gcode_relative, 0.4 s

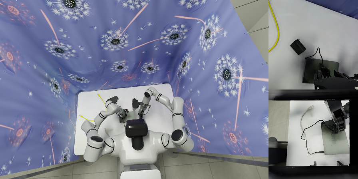R 226 -38 91, -36 24 -90, 92 -5 -38, 66. L 275 90 106, 7 -22 -97, 20 -95 23, 44. Camera -23 15 1324, 39 -2 -92, -8 -100 -1

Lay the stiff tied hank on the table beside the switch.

T2 G91 G1 X0.0 Y-2.4 Z-11.5 A-0.1 B0.1 C0.1 S39.8
